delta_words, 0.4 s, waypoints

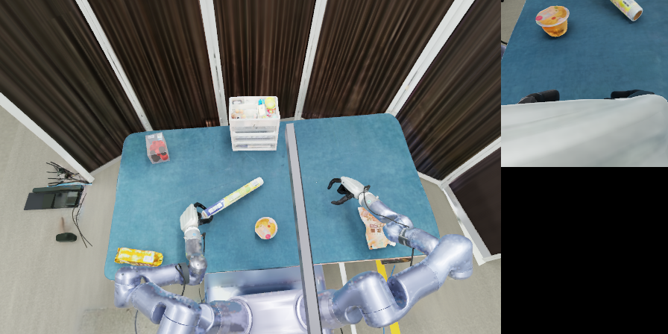R 315 1143 446, -77 62 -14, -7 13 99, 58, tips -4 87 124, -14 135 140, -22 84 85, -38 77 76, -54 79 68. L -188 1180 386, 66 61 43, -62 13 77, 36, tips -6 90 118, 8 121 141, 19 82 84, 32 76 70, 49 80 63. Camera 1256, -1 89 45, 100 1 0

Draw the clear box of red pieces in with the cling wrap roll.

R right 0 tipaway 0 open 7t500500500i500500500 L left 59 down 1 near 15 tipnear 1 ccw 11 tipright 1 close 36t500500500i500500500
